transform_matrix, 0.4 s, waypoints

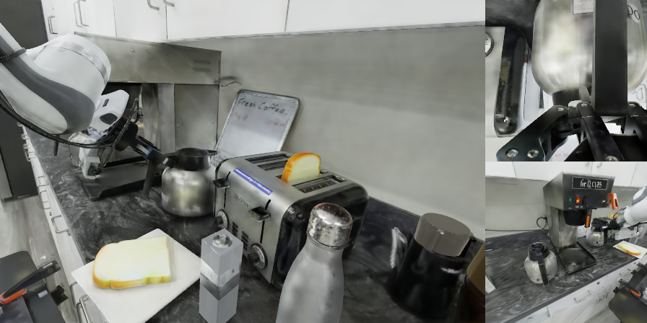R 469 45 150, 76 -21 -62, 26 97 -1, 25. Camera 123 -470 387, 74 57 -35, 63 -77 9
matrix: -0.595 0.259 0.760 0.469 0.155 0.966 -0.207 0.045 -0.788 -0.006 -0.615 0.150; gripper: 0.025

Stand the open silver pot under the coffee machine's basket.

matrix: -0.576 0.232 0.784 0.474 0.138 0.973 -0.186 0.047 -0.806 0.001 -0.592 0.183; gripper: 0.000
